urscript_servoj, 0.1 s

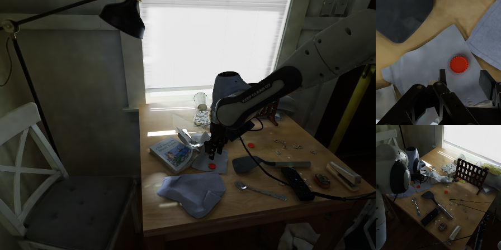R joints 1 38 0 -98 -1 138 2, 678 11 72, 2 0 -100, 0 100 0, 49. Camera 282 607 646, 58 -62 -53, -72 -70 3
servoj([0.0185, 0.6691, -0.0051, -1.7133, -0.0100, 2.4073, 0.0381])
rq_move(114)

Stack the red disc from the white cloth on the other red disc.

servoj([0.0336, 0.7114, -0.0156, -1.6446, 0.0031, 2.3577, 0.1042])
rq_move(113)
